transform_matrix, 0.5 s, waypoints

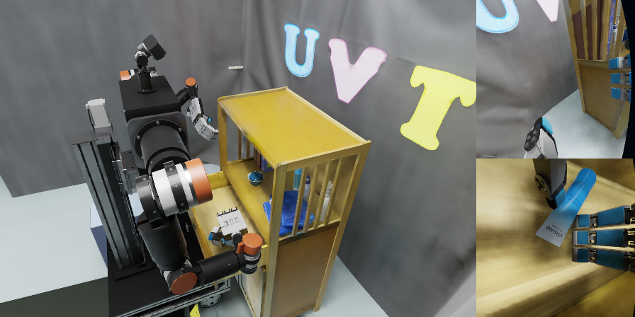R 196 -236 53, 6 2 -100, -62 -78 -6, 26, tips -99 -64 137, -97 -108 133, -67 -117 126, -42 -134 123. L 380 477 257, 93 0 -38, 0 -100 0, 144, tips -105 36 147, -157 205 127, -127 221 126, -94 234 127. Camera -69 -1056 1076, 31 76 -56, 93 -38 0
right matrix: 0.782 -0.620 0.064 0.196 -0.623 -0.782 0.019 -0.236 0.039 -0.055 -0.998 0.053; gripper: 0.026; thumb: -0.099 -0.064 0.137; index: -0.097 -0.108 0.133; middle: -0.067 -0.117 0.126; ring: -0.042 -0.134 0.123
left matrix: 0.379 -0.005 0.925 0.380 -0.006 -1.000 -0.003 0.477 0.925 -0.005 -0.379 0.257; gripper: 0.144; thumb: -0.105 0.036 0.147; index: -0.157 0.205 0.127; middle: -0.127 0.221 0.126; ring: -0.094 0.234 0.127

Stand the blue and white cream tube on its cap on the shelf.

right matrix: 0.782 -0.620 0.063 0.196 -0.622 -0.782 0.020 -0.235 0.037 -0.055 -0.998 0.071; gripper: 0.027
left thumb: -0.105 0.035 0.147; ring: -0.095 0.235 0.127
